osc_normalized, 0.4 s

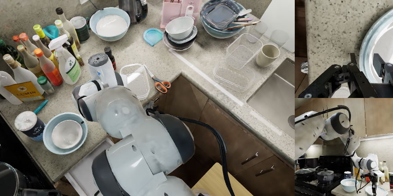R 643 -179 22, 0 0 -100, 100 10 0, 35. Camera 173 30 1000, 34 -32 -88, -68 -73 0

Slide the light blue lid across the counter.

[0.011, -0.005, -0.008, 0.000, 0.000, 0.000, 1.00]
